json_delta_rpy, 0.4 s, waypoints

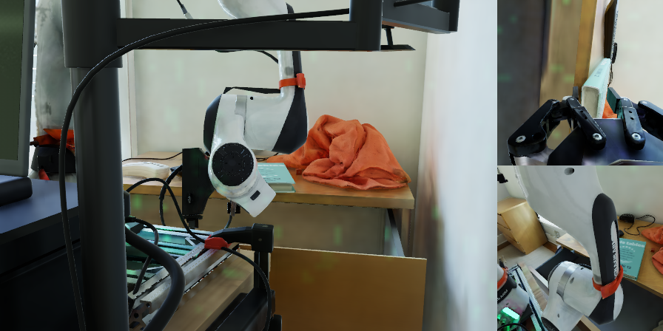R 395 -112 13, 87 36 -34, 31 13 94, 43. Camera -666 -543 280, 92 34 -19, 35 -94 1

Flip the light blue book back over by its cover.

{"arm": {"position": {"x": 0.5, "y": 1.0, "z": -1.2}, "rotation": {"roll": 0.0, "pitch": 0.1, "yaw": 0.2}, "grip": 0.00}}
